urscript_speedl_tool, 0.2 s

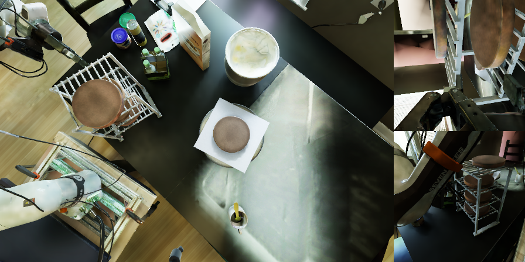R -439 626 318, 78 20 -59, -15 98 14, 55. Camera 968, -4 99 11, 100 4 0

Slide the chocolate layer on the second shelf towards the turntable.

speedl(in_tool([0.010, 0.107, 0.034, 0.00, 0.12, 0.00]), a=5)
rq_move(97)
